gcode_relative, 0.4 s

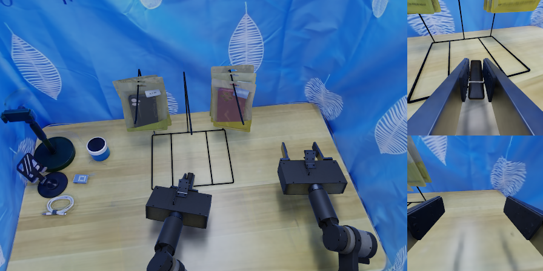R 575 -287 104, 97 0 -26, 0 -100 0, 85. L 499 42 56, 88 -17 -44, -19 -98 0, 17. Camera 78 4 867, 58 -1 -81, -1 -100 0

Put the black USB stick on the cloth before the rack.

T1 G91 G1 X0.0 Y0.0 Z0.0 A0.0 B0.0 C0.0 S86.0
T2 G91 G1 X-19.4 Y-37.5 Z-2.8 A-0.1 B-0.2 C-5.1 S10.7
